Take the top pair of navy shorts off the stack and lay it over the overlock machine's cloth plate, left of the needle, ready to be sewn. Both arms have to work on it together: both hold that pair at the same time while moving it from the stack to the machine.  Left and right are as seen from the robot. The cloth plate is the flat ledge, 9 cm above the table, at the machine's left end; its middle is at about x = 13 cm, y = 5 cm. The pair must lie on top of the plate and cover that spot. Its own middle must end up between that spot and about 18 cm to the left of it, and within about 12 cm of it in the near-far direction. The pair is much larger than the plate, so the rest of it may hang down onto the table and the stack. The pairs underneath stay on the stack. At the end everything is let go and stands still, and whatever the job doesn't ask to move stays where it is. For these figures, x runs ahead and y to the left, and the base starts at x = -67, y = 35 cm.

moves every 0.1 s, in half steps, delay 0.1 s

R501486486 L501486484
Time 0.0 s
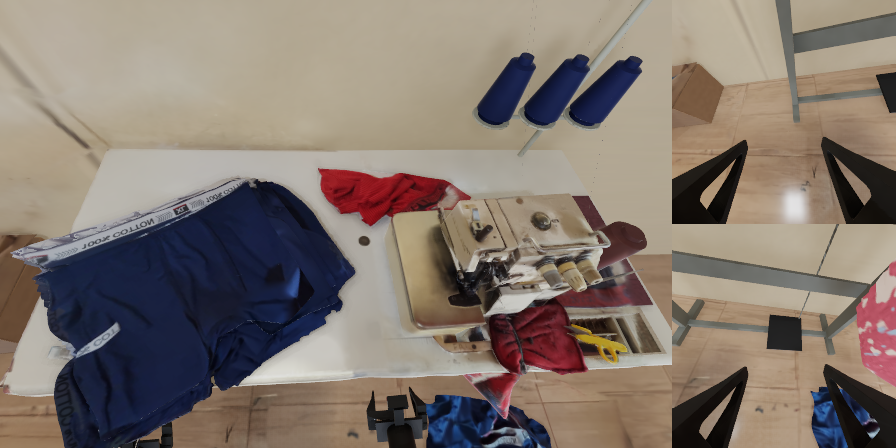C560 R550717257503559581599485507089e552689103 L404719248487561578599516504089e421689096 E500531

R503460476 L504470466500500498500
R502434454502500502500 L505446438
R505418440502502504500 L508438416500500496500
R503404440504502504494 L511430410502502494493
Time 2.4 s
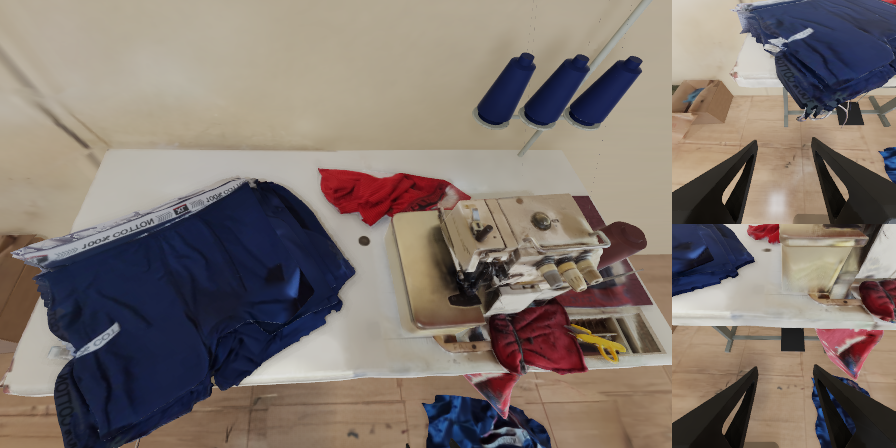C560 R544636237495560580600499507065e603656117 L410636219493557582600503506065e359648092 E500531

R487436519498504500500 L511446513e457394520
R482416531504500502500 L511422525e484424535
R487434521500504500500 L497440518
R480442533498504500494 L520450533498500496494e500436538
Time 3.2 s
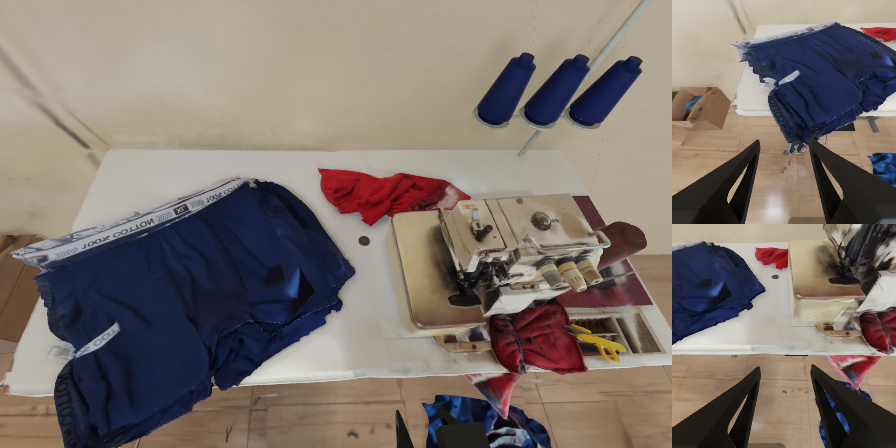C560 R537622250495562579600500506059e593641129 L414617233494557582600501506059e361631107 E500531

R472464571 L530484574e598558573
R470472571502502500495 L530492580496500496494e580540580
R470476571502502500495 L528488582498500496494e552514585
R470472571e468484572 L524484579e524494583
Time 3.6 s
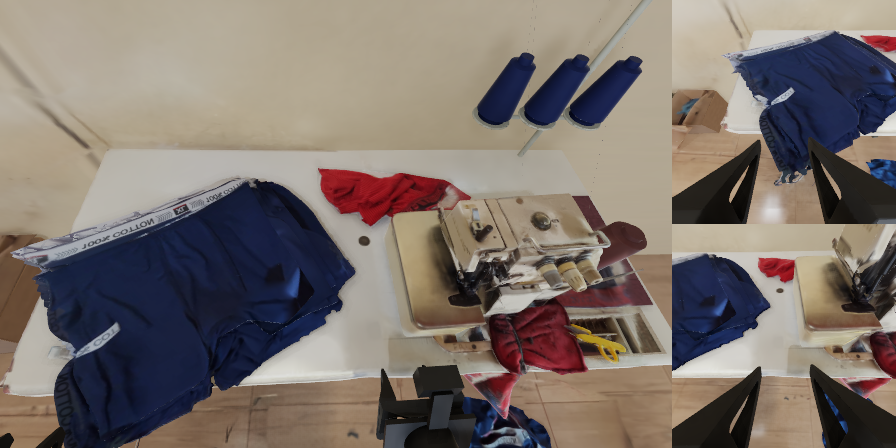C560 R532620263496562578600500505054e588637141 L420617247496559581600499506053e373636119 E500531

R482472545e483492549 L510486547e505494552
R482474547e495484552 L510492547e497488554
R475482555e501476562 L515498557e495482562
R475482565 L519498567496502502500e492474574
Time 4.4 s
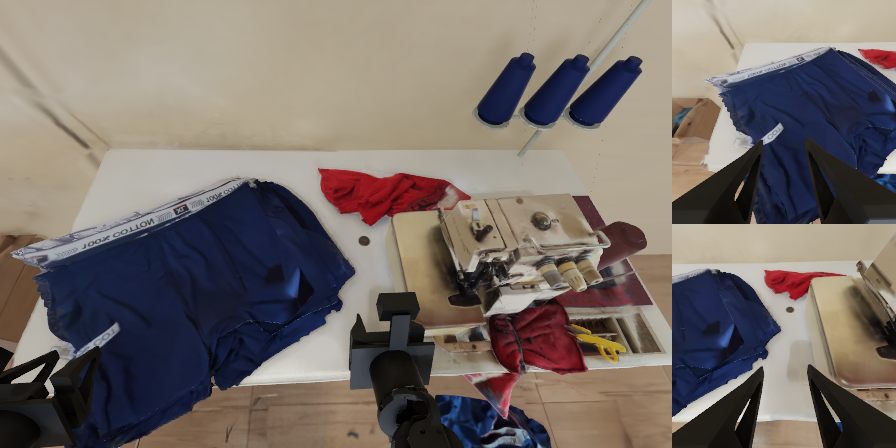C560 R520621279494563577600501508048e584629157 L422614267495559581600500506047e374628139 E500531

R508468536506504498500 L515500525e466462538
R499474528506502498500e520470535 L501488524
R493480520e526466533 L483482525
R499480518 L501498516e473470523
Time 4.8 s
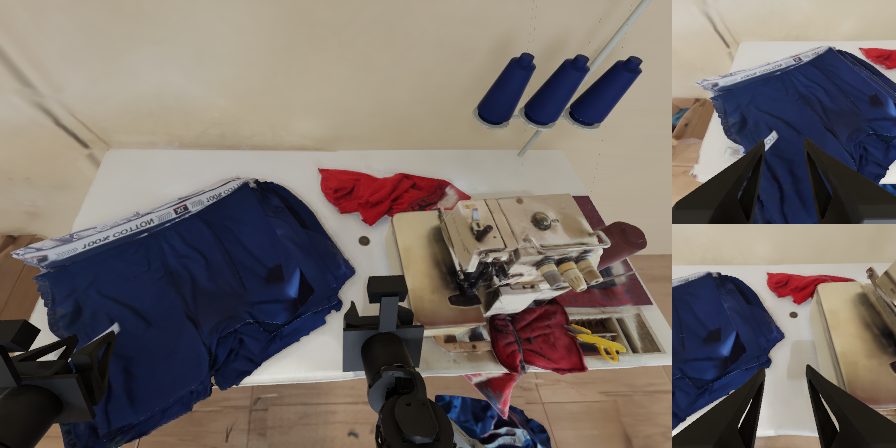C560 R519620283494563578600500508048e586624162 L424613272495559581600500506047e371623144 E500531

R509470524506504500500 L509504510e467466522
R499478520e519472529 L501500512
R495482518e523466529 L485484521
R501478514 L498496510e483482515
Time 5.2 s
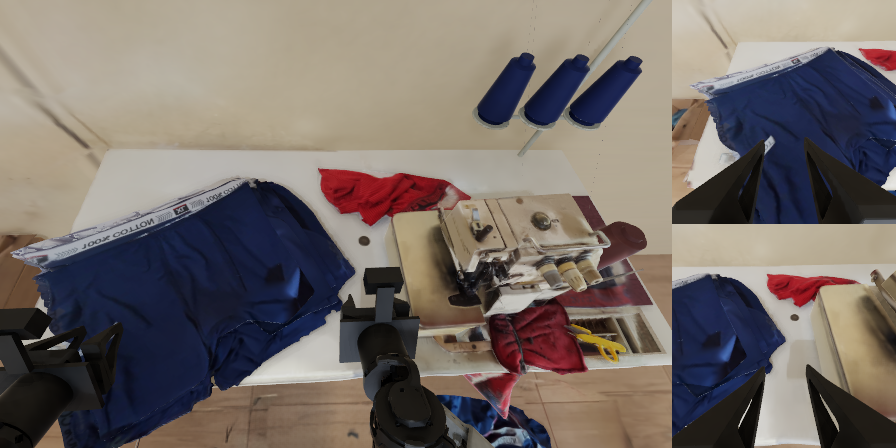C560 R518620286495563578600500507048e588621165 L425614274495559580600500506047e369619147 E500531

R509470512 Le482486509
R506480506 L502504496
R502484504 L494494500
R502486504
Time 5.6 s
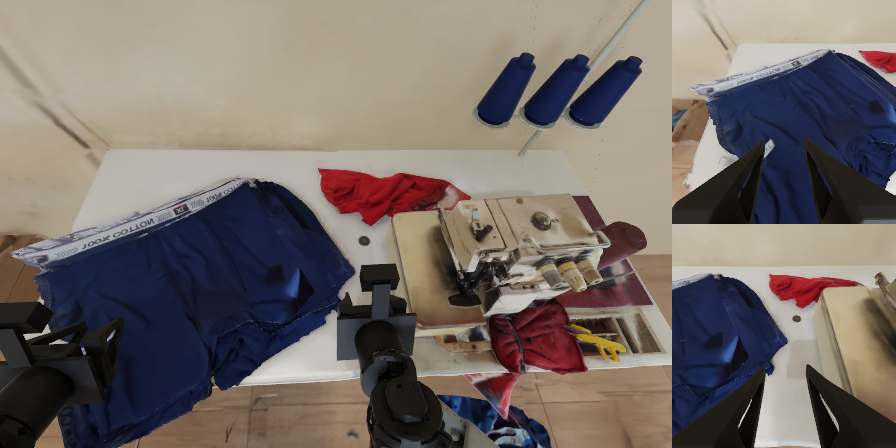C560 R520618287495562578600500506048e590618167 L426614275496560580600499506047e368617149 E500531

R502486502
R502486502
R502490502
R500492502
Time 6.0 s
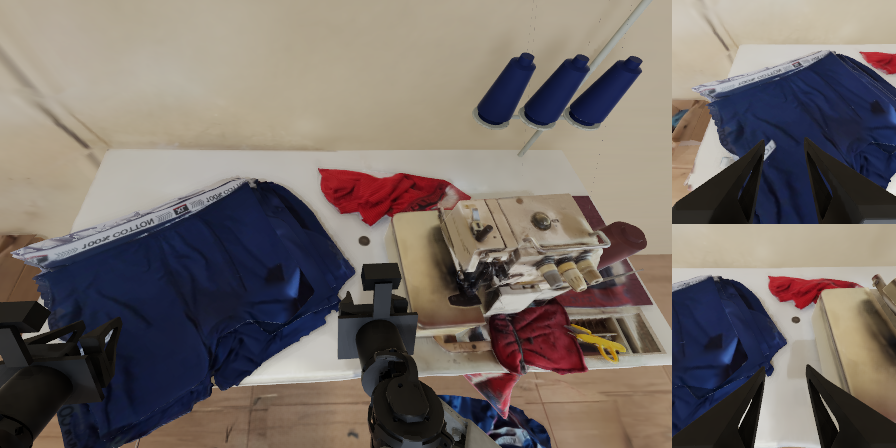C560 R520618288496561579600500506048e590618167 L426614275496560580600499506047e368617149 E500531

R500496500
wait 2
B505499505
B510497511
B514496515
B517495516
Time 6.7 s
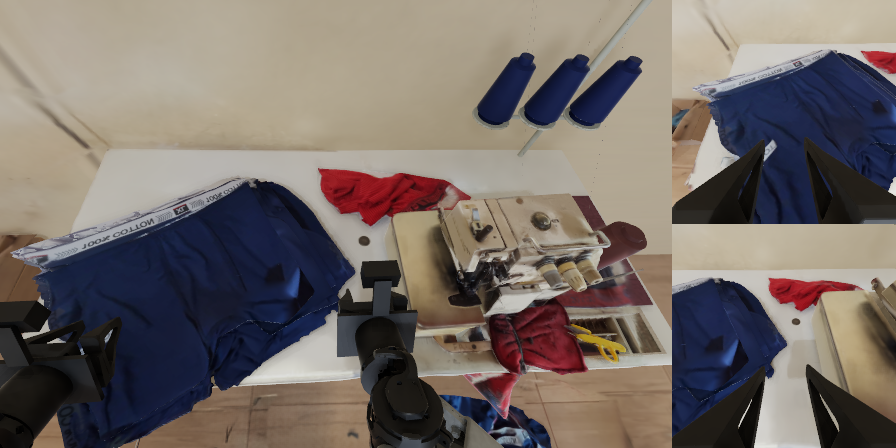C560 R518617289495561579600500507048e589618170 L425615275495560580600500507047e367617149 E500531

B518494517
B519494517
B519494517
B519494517
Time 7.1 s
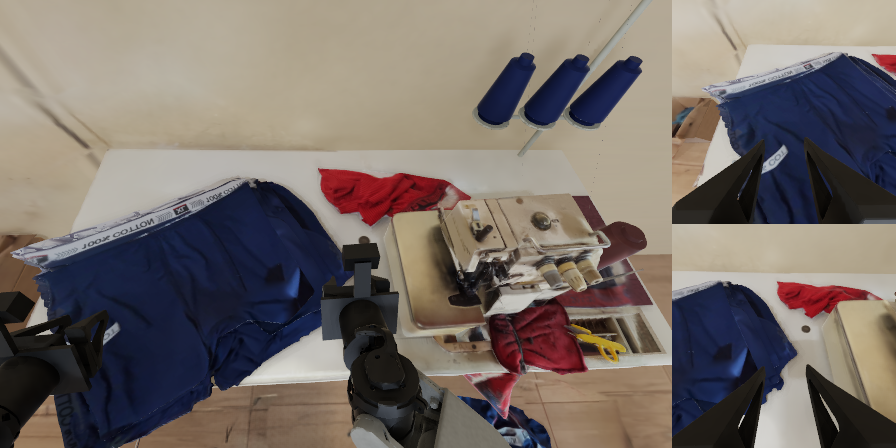C560 R512617295492561579599500510048e588618178 L419615278492560580599500510047e366617149 E500531

B519494517
B519494517
B519494517
B519494517
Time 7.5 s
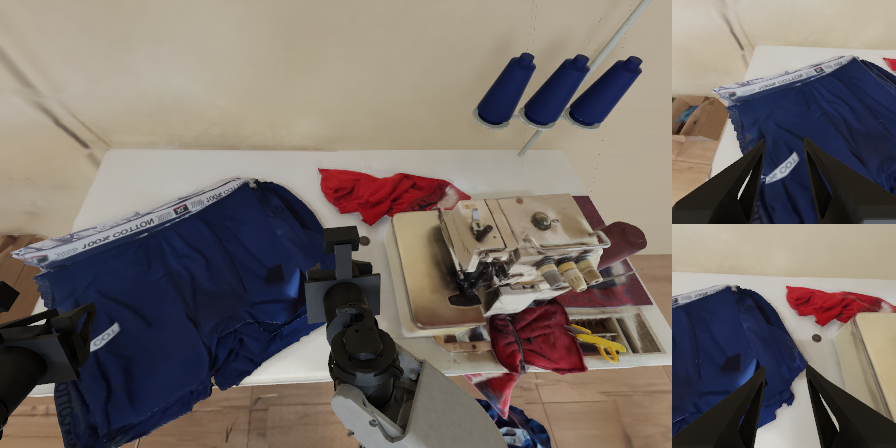C560 R506617301489561578599500514048e586618186 L414615280489560579599500514047e366617149 E500531

B519494517
B518494517
B518494517
B518494517
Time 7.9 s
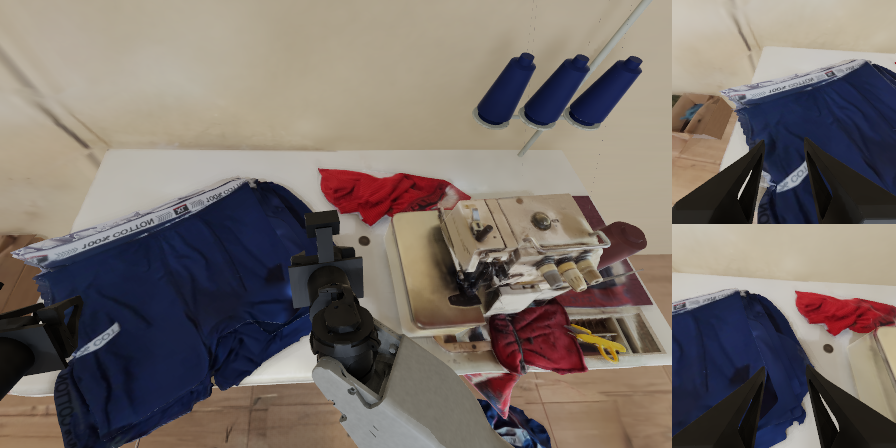C560 R500617306486561578598500517048e584618195 L408615282486560579598500518047e365617150 E500531

B518494517
B519494517
B519494517
B519494517
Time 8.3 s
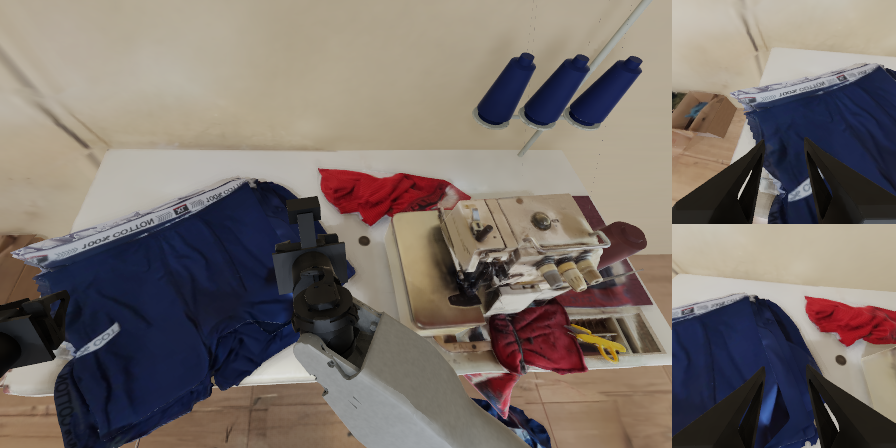C560 R494617312484561577598500521048e581618203 L403615284483560578598500521047e364617150 E500531

B519494517
B518494517
B518494517
B514495511
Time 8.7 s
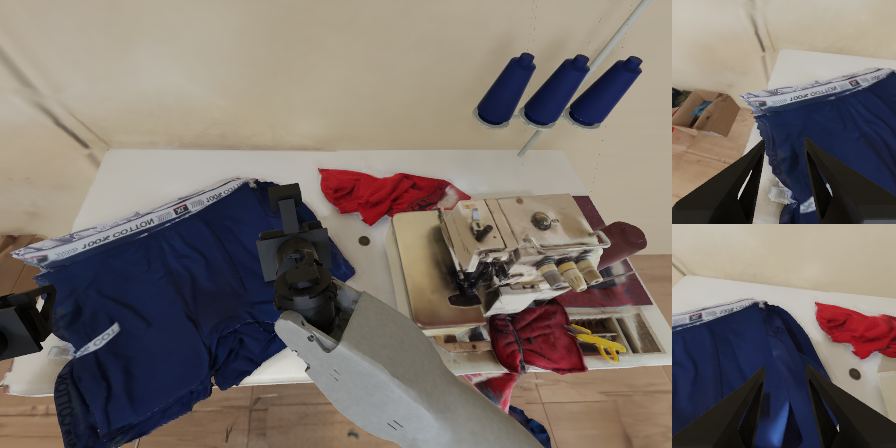C560 R487617317481561577597500525048e579618211 L397615286480560578597500525047e364617151 E500531

B509497506
B505498502
hold
hold
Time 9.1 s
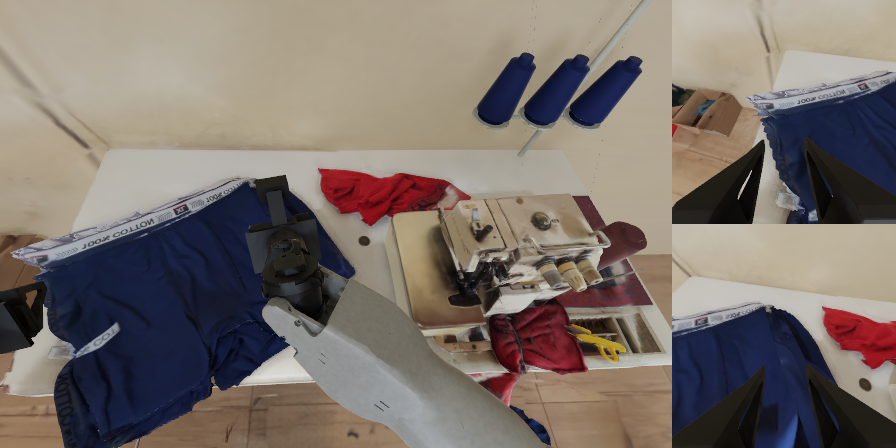C560 R484617319480561577597500526048e578618215 L395615286479560577597500526047e363617151 E500531

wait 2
R498516499498484499500 L502516499499498498500
R499536498496468499500 L503532495499494498500
R514546502497464495500 L504542493496490499500
R525544507498468493500e573438507 L507550489496492499500
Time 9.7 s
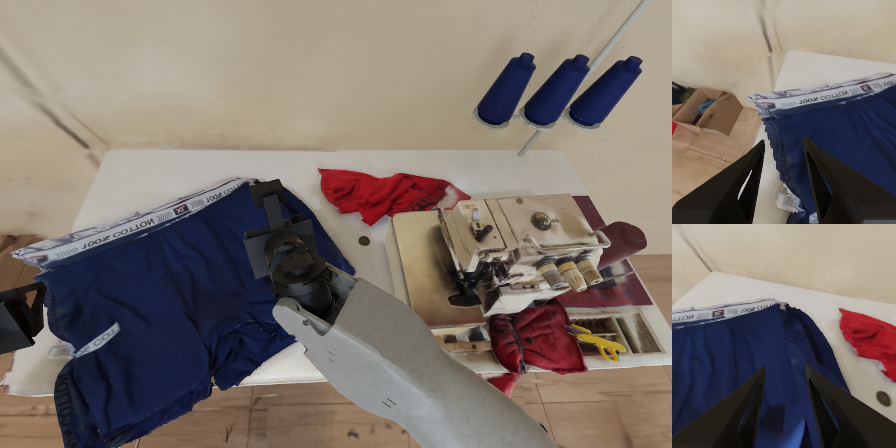C560 R481622317464561570590502544048e583614215 L393617286476559577595500530047e367621150 E500531

R519524507499480496500e554442514 L517544492495494497500
R518504511502484499500 L525548490493496496500e585566491
R513498514502484499500 L520538493495496497500
R507508506501484498500 L512526495
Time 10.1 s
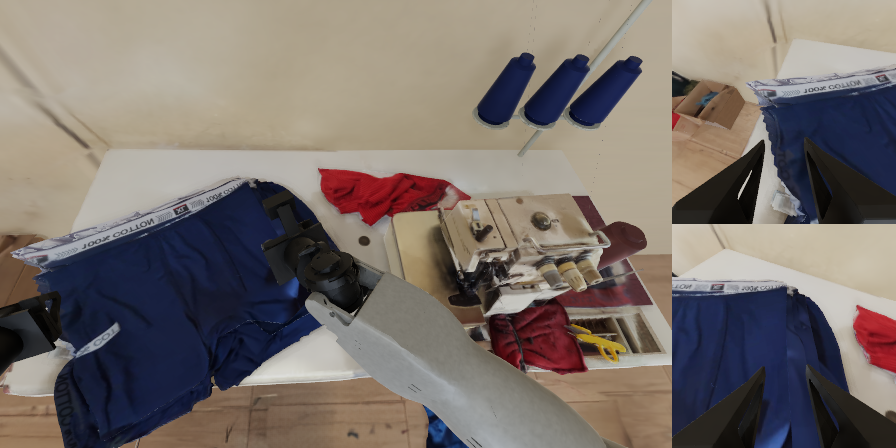C560 R483627318455562564582501557048e592606216 L397625285475562574594499533047e380632149 E500531

R506518502499488498500 L499514498
R506514500498490499500e520472511 L494510498500496500500e521518497
R508512502499490498500e522468512 L497512497e529524499
R508500508501490498500 L505518495499496498500
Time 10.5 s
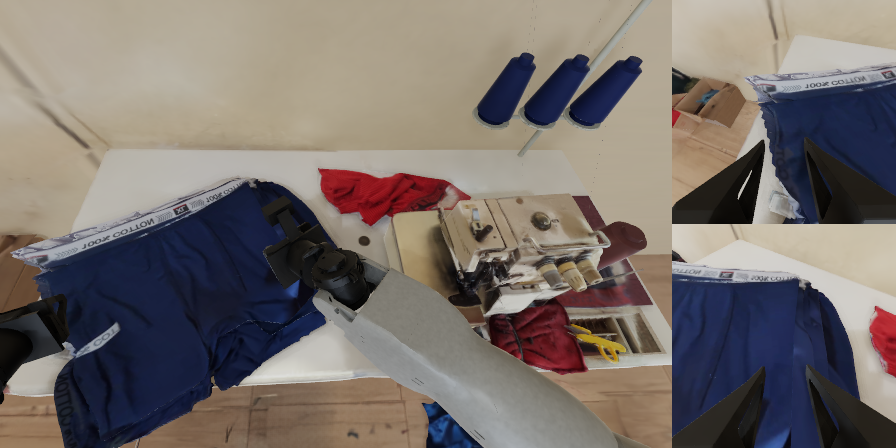C560 R482634315449565557576502565048e594602217 L393625285471561574593500537047e384635148 E500531

R507496512502490501500 L516526496
R507502506500494500500 L505516497
R508506502 L501506498e510510503
Re507488506 Le507508504
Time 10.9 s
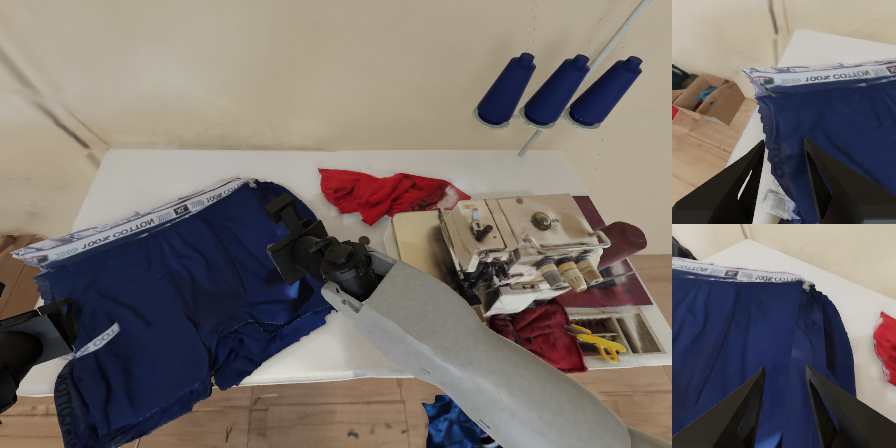C560 R483632318446563556573502568048e596599218 L396629284472562573593499536047e388637147 E500531

Re507488506
R504496501
R503494503
hold
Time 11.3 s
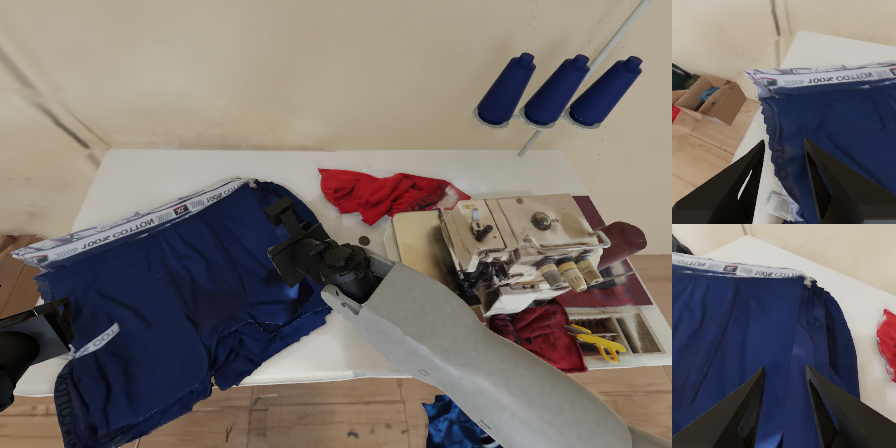C560 R483633317446564555573501569048e596599218 L395628284472562573593499537047e388637147 E500531

hold
hold
hold
hold
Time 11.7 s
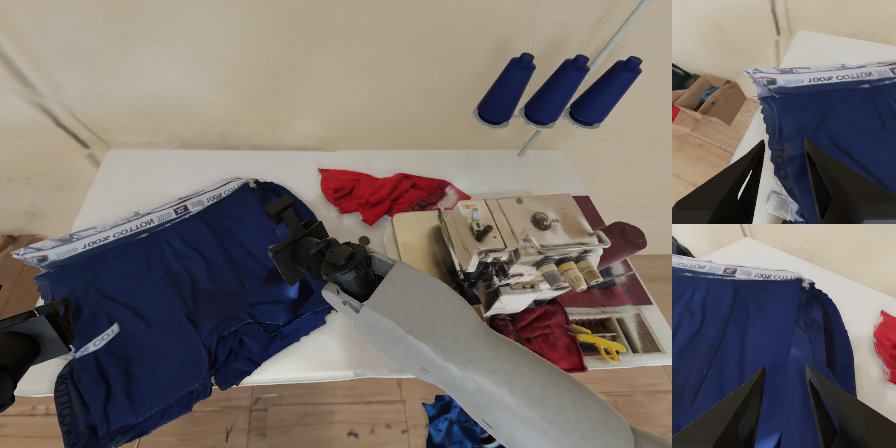C560 R483632318447564556573501568048e596598218 L395629284472562573593499537047e389637147 E500531

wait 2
R500506500 L502504501498498501500
R499512498502498499500 L503508503
R499510498 L505506503
R497508497 L501506502
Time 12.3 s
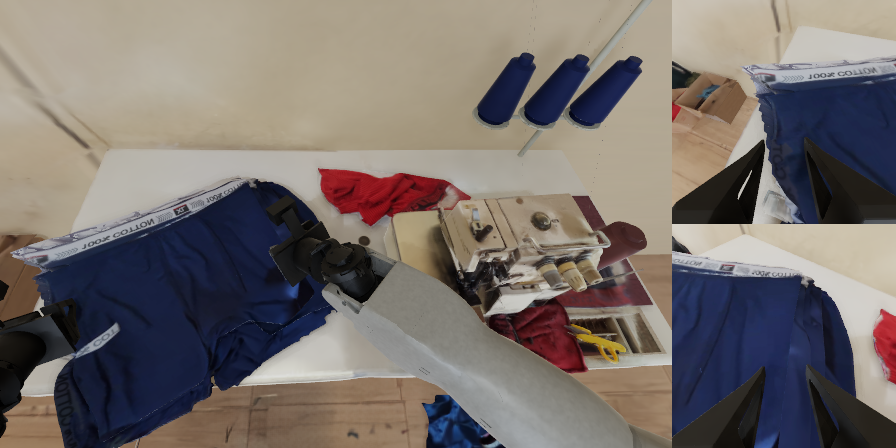C560 R484634318447564556573500568048e596598218 L396630284471563572593500538047e389637147 E500531

R499512498 L501510502e484488500
R498510499 L504510501e482488499
R500500500 L500500500500500500500
R500500500 L500500500
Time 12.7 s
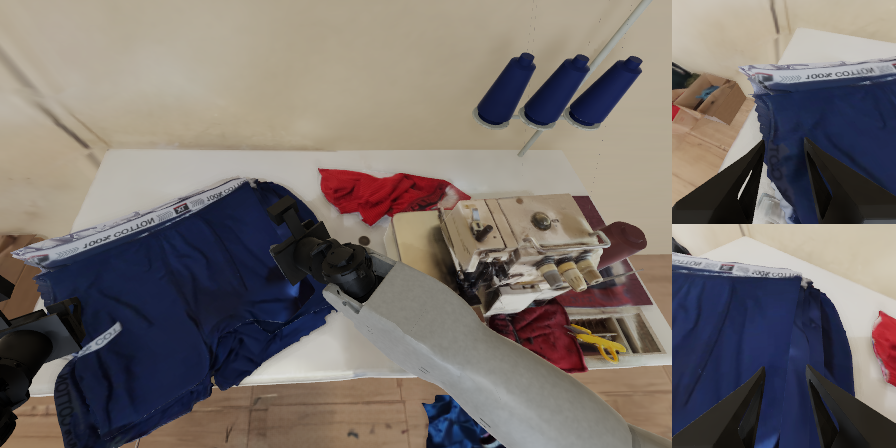C560 R484634319447563557573500568048e596598218 L397631285471562573593499537047e388637147 E500531

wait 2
R499504498
R499504498
L498502499
R500504500
R500502500500500500460 L498502499500500500460
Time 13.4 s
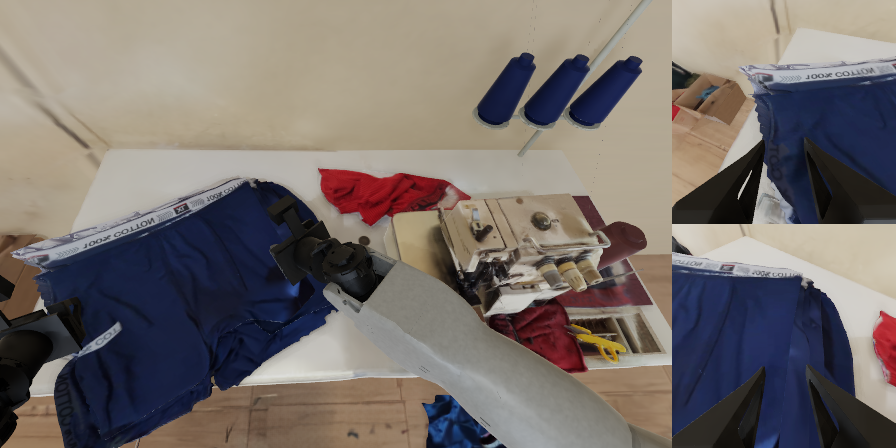C560 R484634319446563556573500569048e596598218 L397631285471562573593499538047e388637147 E500531

R500502500502502501460 L500502500500500500460
R502502501501502498467 L497502497498500499467
R501502498500500500488 L502504499498502499481
R502502499500500500488 L502502499498502499481
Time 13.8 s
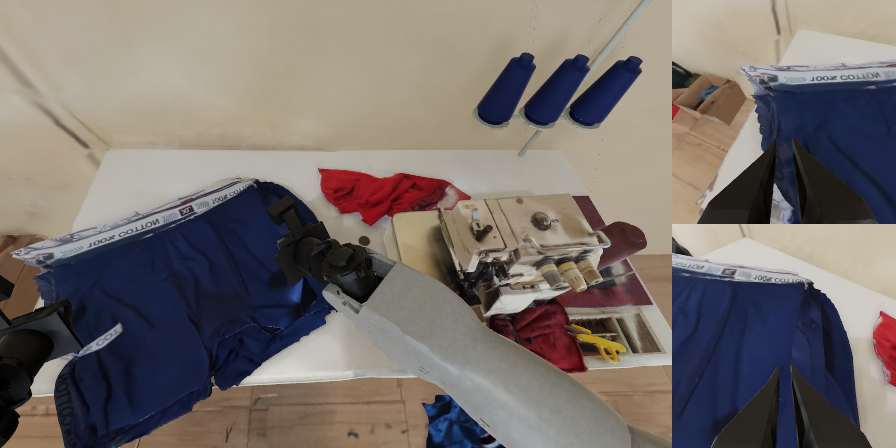C560 R483634319446562557573500568013e596598218 L397631285470561573592498539019e388637148 E500531

R502500499500500500488 L501502498498502499481
hold
hold
hold
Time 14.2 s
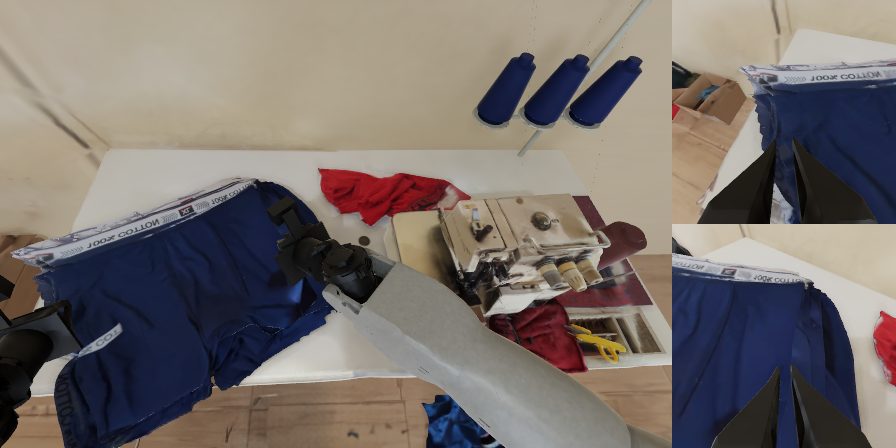C560 R483634319446562557573500568013e597598218 L397631285471562573592499538019e390637149 E500531

hold
R504478501 L517480513
R506458502500502500490 L533458525500504500490
R525432492501510498490 L553434541502510501490e554500560
R537418479500516500490 L567410553505518497490
R539408463503518505490 L566394557507524496490
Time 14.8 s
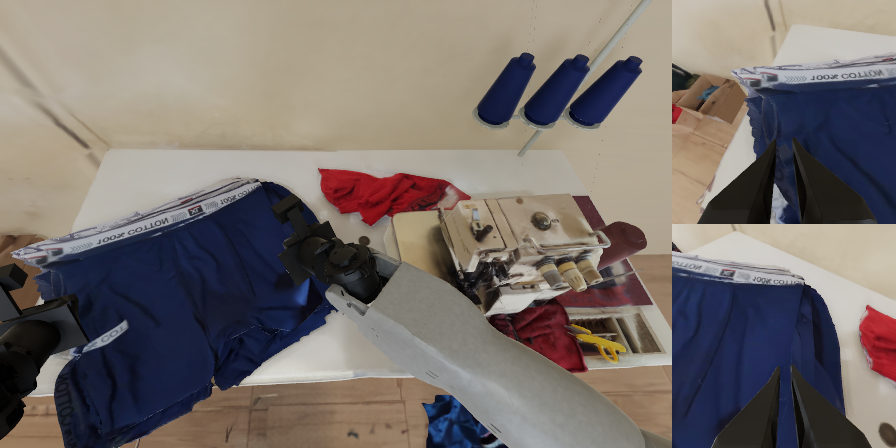C560 R490627317454565561578498562012e600597216 L403626290474564572594502533019e393636155 E500531

R540420451501520504490 L565394552507526496490
R542444445499520504490e550468474 L554416537504524499490
R546460450499516502490e550462474 L546426529506520502483e446436546
R546460458499514502490 L540444521503516503485e455444536
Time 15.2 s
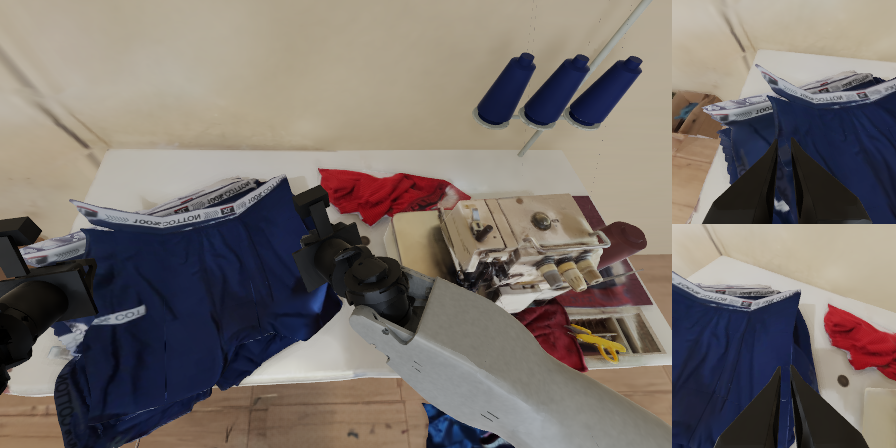C560 R498616308462564567587499550011e609593211 L417612297489564576599499515015e387627166 E500531

R553464464501514502490 L539452517506512502485
R551474458501512502490 L546458512506512500485
R556488453500512500490 L554470506506512500490e480466522
R560494452498512499490 L559472505506512500490e473460522
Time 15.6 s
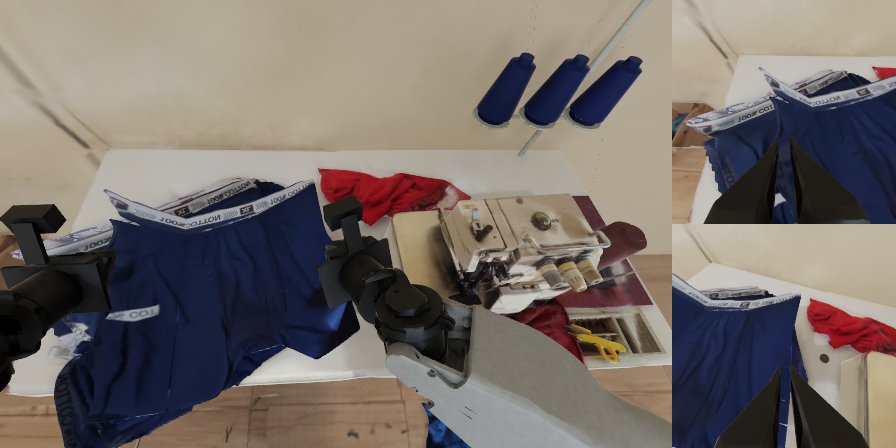C560 R509611301469563571591499541010e618587205 L427611298497565576600499505014e382621170 E500531

R560490452500512500490 L555462504508512500490
R561486456500514500490 L550462505506510500490
R560490454500512500490 L560470501506508500490e489468524
R555492455499510502490 L563474498507508498490e483462525
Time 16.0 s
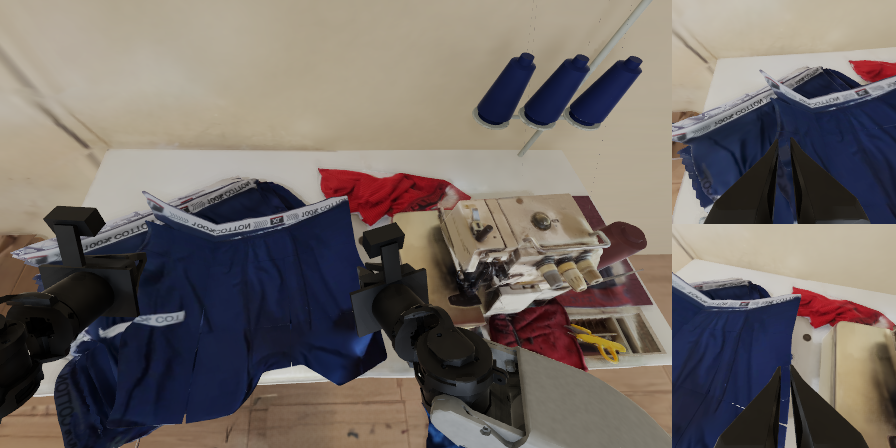C560 R521610292476563574595499532010e627580196 L439611297504565576600499496014e380617173 E500531

R552492460500508500490 L550464499508508500490
R538488475 L526460503508504500490
R527490476500504500490 L527472501508502500490e481464518
R523492477 L525476498506500500490e473454518
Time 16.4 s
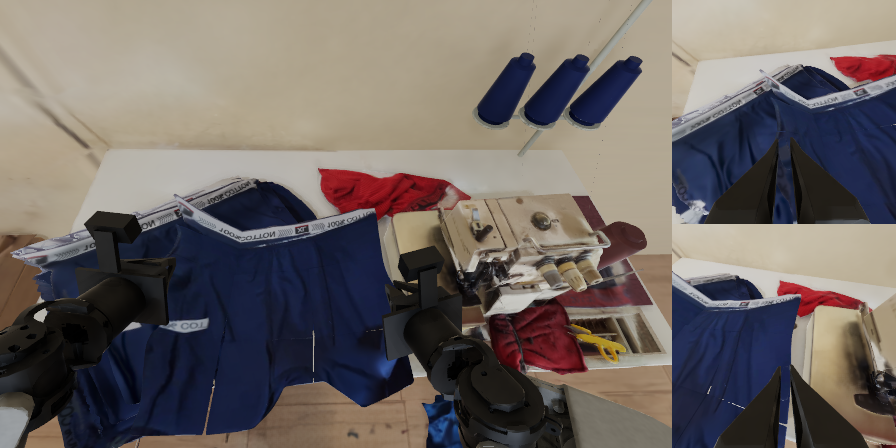C560 R530610287479563575596499527010e634572189 L448611295509565576599499489014e379613176 E500531

R522492481 L516468500506500500490
R518492486499502502490 L509460504509498498490
R514492487 L514470504508498500490e479460515
R508492486 L514478502508498500490e473450518
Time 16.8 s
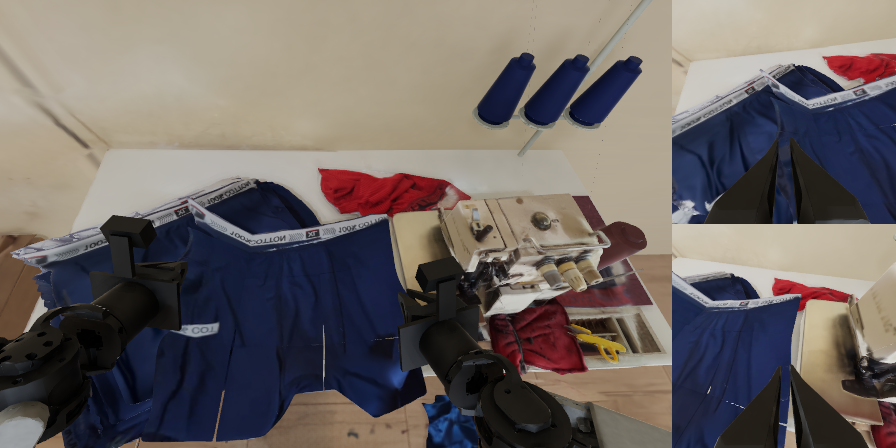C560 R534610284481563575597499526010e636568186 L452611294510565575599498488014e376608178 E500531

R509492490500502500490 L505468505508498500490
R511492490 L502458507509498498490
R509492488 L511470505508498500490e483460516
R504492491 L509476504506498500490e479452517
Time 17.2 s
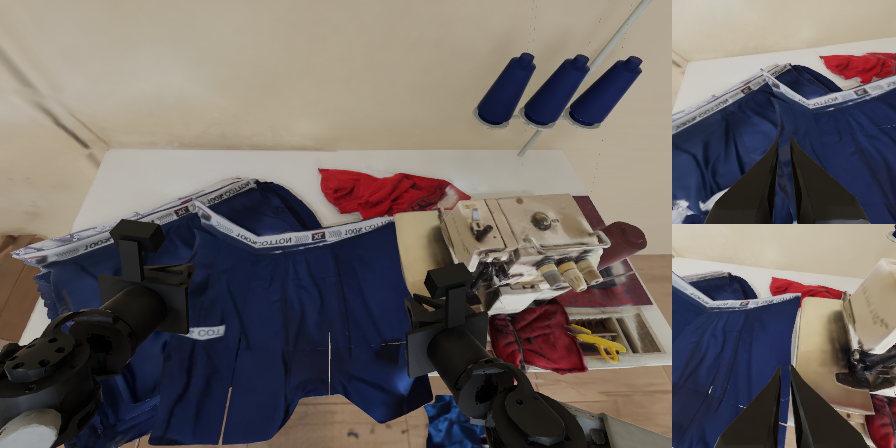C560 R536609282482563575597499525010e638565184 L455611293511565576599499487014e373603179 E500531

R501490498 L498466508506498500490
R496492499 L493458513509498498490
R496492499 L497470510508498500490
R496492499 L498476508508496500490
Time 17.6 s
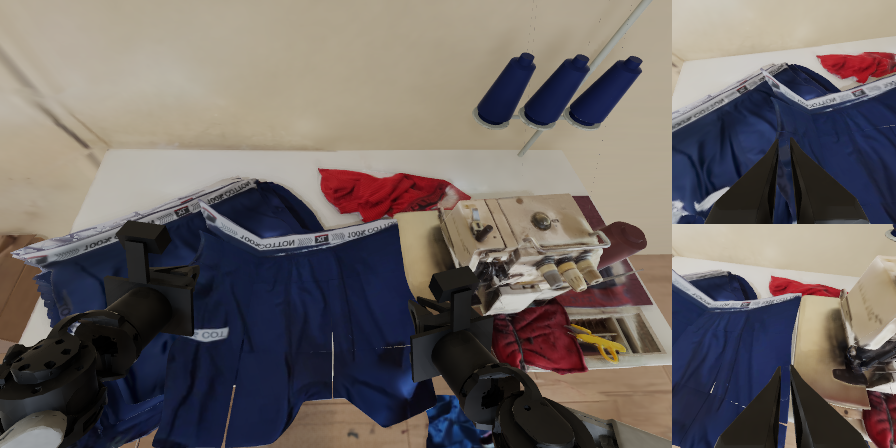C560 R537609281482563575597499524010e638564183 L455609293512564575599498486014e371599181 E500531

R496492499 L498474508508496500490
R496494499 L498482506
R496496499 L498486506
R498496499 L499488504
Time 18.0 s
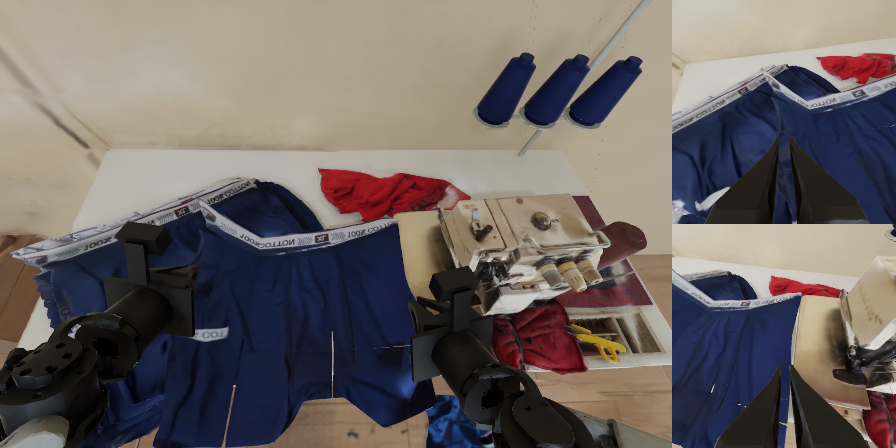C560 R537609281482563575597499524010e638564183 L455609293511563577599499487014e371599181 E500531

R498498499 L499490502
L499492502
L499494502
L499496502
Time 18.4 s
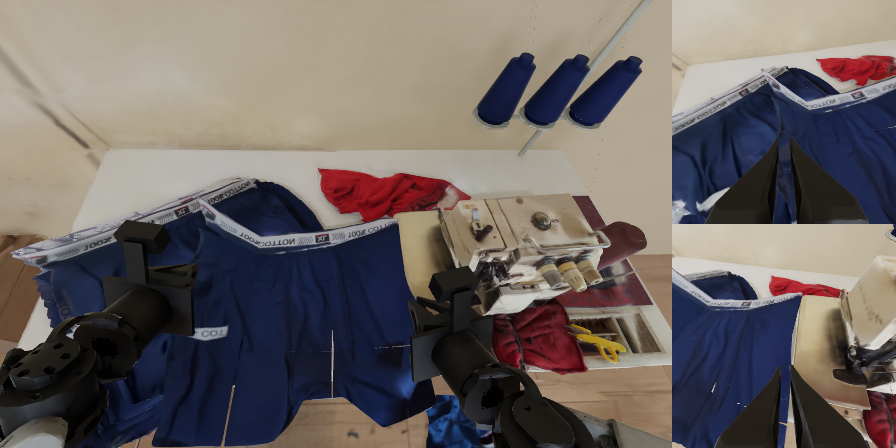C560 R537609281482563575597499524010e638564183 L455608293511563577599499487013e371599181 E500531

hold
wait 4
R525512500 L524506494
R551528501500496500490 L548514490500496500490
R551522501 L542514490
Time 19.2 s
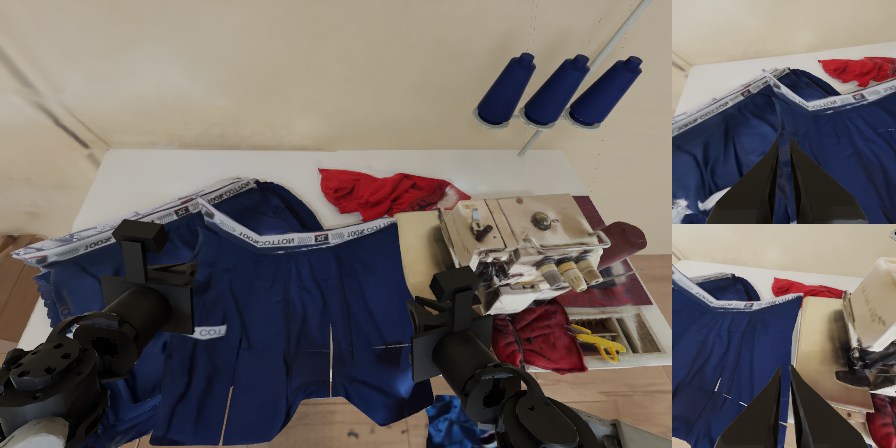C560 R538609282477561576596501528010e639561181 L456608293508562578600500491013e371597182 E500531

R558530499 L553512489e488410544
R557524503501498498490 L552510491498498499490e479352565
R567526503 L557514494e490326578
R580522504 L566516499e509334583
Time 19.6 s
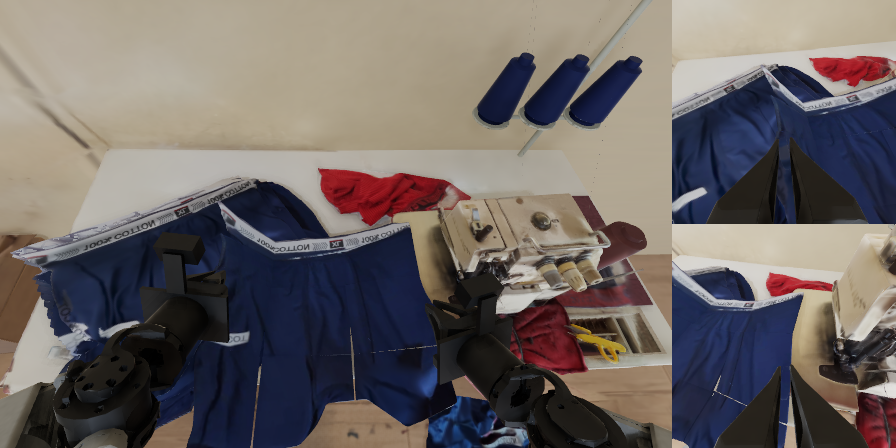C560 R549615282477562575596501529010e642553175 L466611291510562578599497490013e373589188 E500531

R569510506 L568530501e527368577
R561508506 L565538503e538402568
R545508503 L548530504e532434550
R533510500 L534528503e527474530
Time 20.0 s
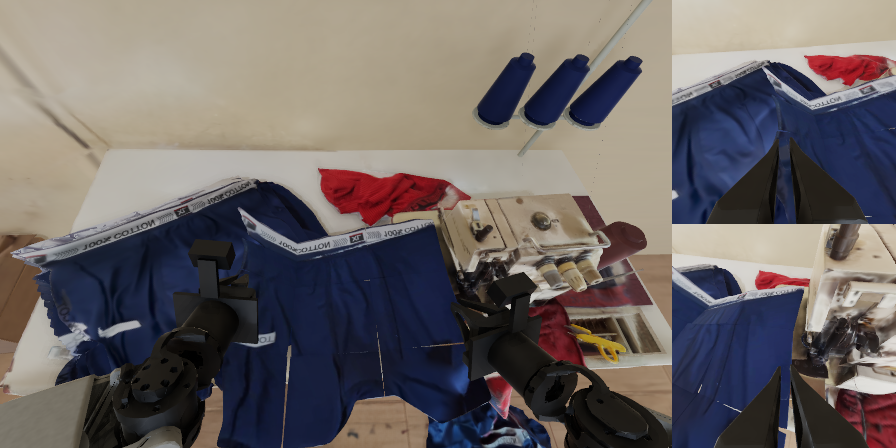C560 R557615283477562575596501528011e644547171 L475615292507562578600498492013e375577196 E500531

R523510500 L521528499
R519512497 L505540497
R518512496 L502538494
R514512495 L504530491
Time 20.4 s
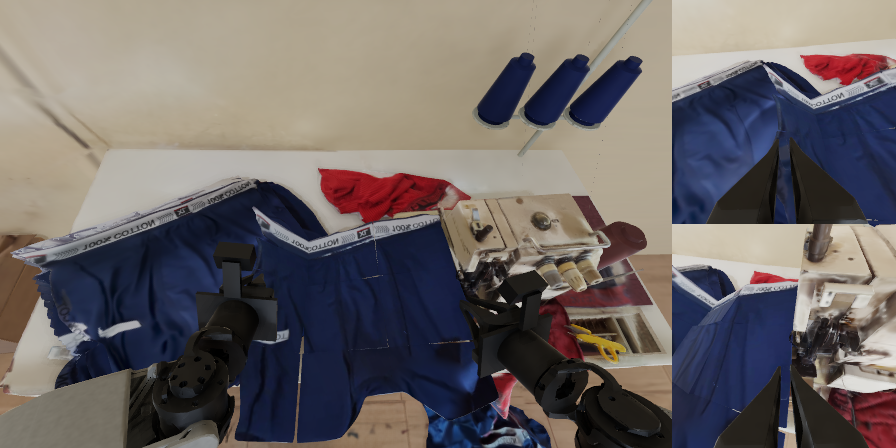C560 R559615283478561576596501528011e644545170 L477618293507561579600499492013e378575199 E500531

R512512495 L504528491
R512512495 L502532492e502526494
R514512495 L503536490e504530493
R511510497 L503538488
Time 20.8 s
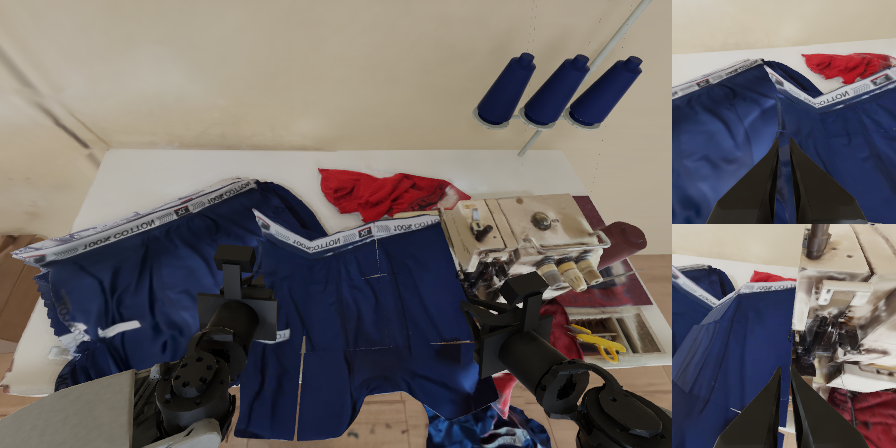C560 R560615283478561576596500528011e644545169 L477620294507560580600498492013e379577198 E500531

R509510498 L505536489496502501490
R507506498 L507528489496504501490
R507506498 L505524489495504503490
R507506498 L503522488493504502490
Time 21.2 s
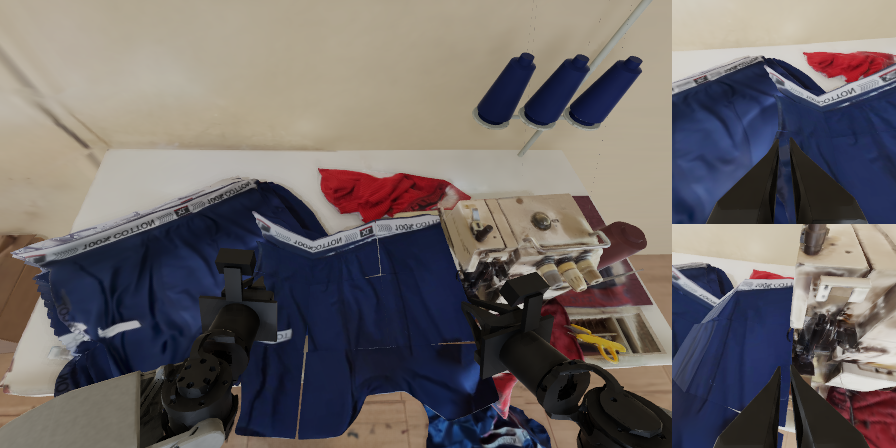C560 R560616283478562576596500528011e644544169 L477622294507560580600498493013e379579198 E500531

R507506498 L505520487493504502490
R506506500 L505520487493504502490
R504504499 L505520487493504502490
R504504499 L503518488496504501490
R504504499 L504514491
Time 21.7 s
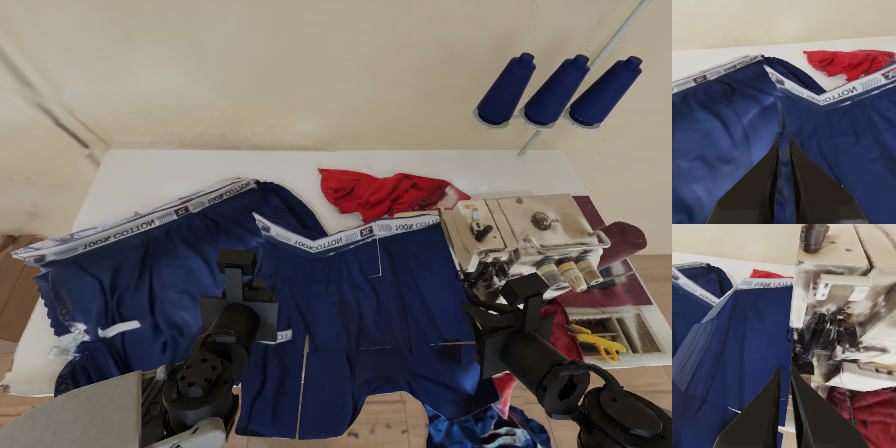C560 R560616283478562575596500528011e644544169 L477622294506560580600499493013e379579198 E500531

R504504499 L504512491
R504502499 L504510493
R504502499 L504508493
R504502499 L506506493
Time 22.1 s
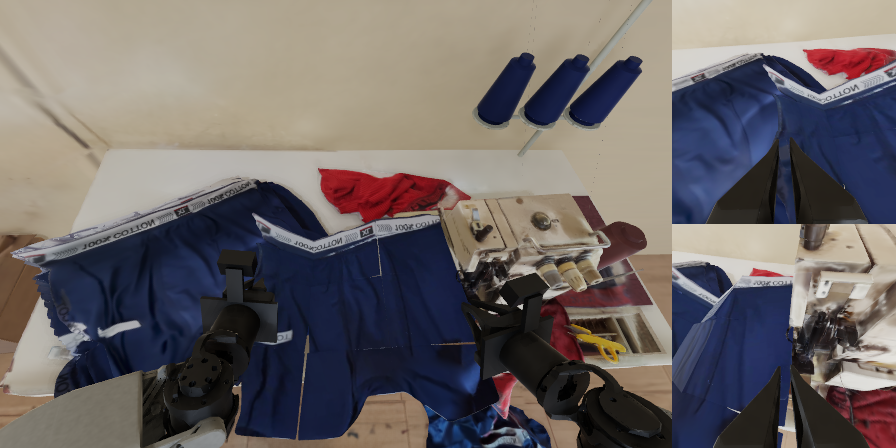C560 R560616283478562575596500528011e644544169 L477623294507561579600499492013e379579198 E500531

R504502499 L504506493
L504506493
L503506495
L503504495
L503504495
L503504495
R504500501500500500519 L505504495498502501516
R502498501500500500519 L503504495498502501516
R503496503502502501516 L501498498501498498513
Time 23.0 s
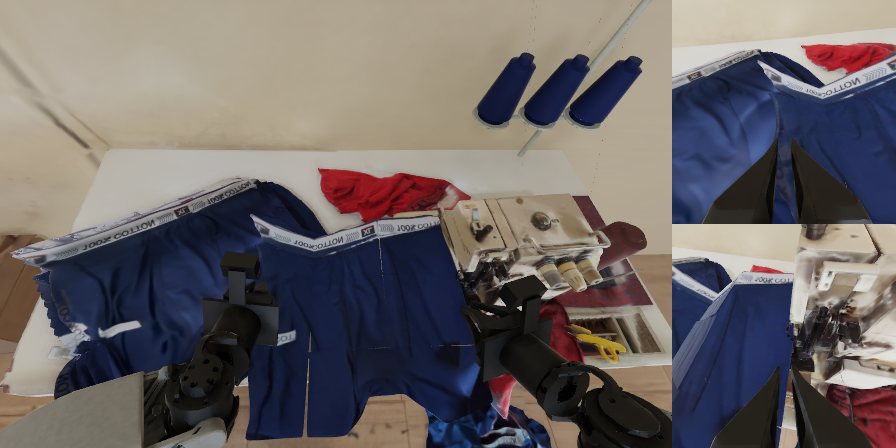C560 R562619282478564574596499529027e644544169 L478628291508564576599502489026e379580198 E500531

R496484509 L497476512505494495500
R494484507 L499474512505496497500
R495488505 L497480510
R497492503 L497490505
